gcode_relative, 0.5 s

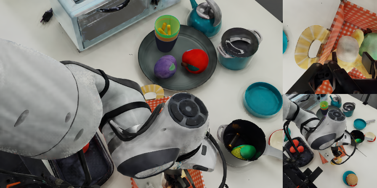R 454 -128 103, -10 -1 -99, 12 99 -2, 49. Camera 280 -258 960, 28 35 -89, 78 -63 0

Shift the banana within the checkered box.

G91 G1 X0.0 Y-0.2 Z0.1 A0.0 B-0.4 C0.0 S55.5
